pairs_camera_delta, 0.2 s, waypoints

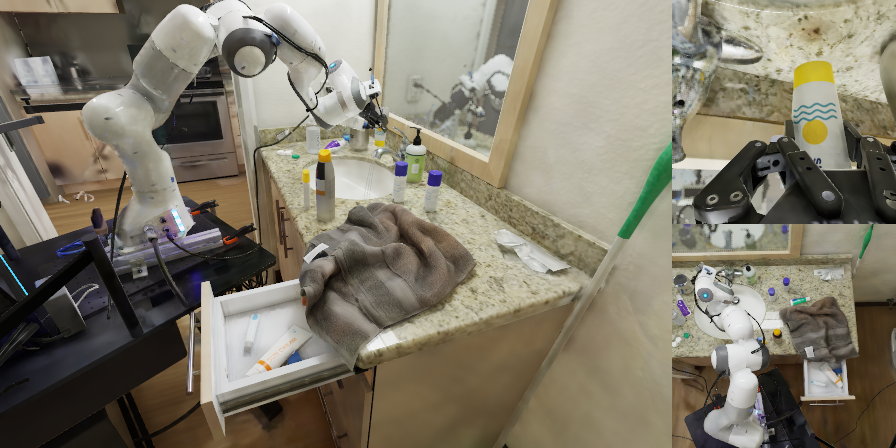R 176 -381 1283, 54 34 77, -66 -39 64, 47. Camera 461, 0 -86 -52

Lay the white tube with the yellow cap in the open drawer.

position x=-16 y=-11 z=-49 rotation rx=-0.9 ry=+4.7 rz=+7.4 grip=-40
